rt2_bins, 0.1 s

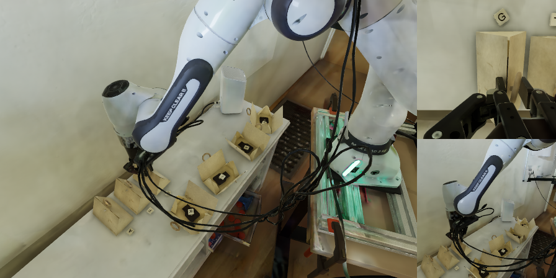R 636 196 86, -2 0 -100, 34 94 -1, 23. Camera 298 571 764, 19 -64 -75, -96 -29 0

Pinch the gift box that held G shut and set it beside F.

0 128 128 128 128 128 128 254
